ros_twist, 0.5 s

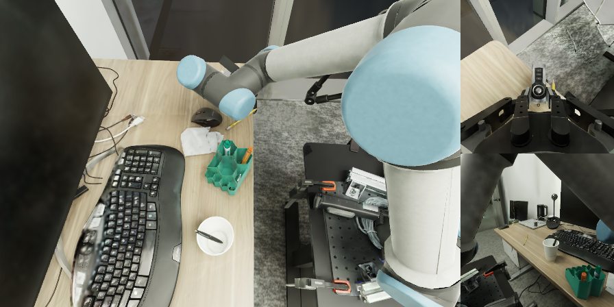R 473 -401 63, -41 -43 -81, -73 69 1, 27. Camera 458 156 727, 4 -46 -89, -100 -9 0

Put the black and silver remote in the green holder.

twist: {linear: {x: 0.012, y: 0.106, z: 0.151}, angular: {x: 0.33, y: -0.64, z: -1.24}}
gripper: {position: 0.000}
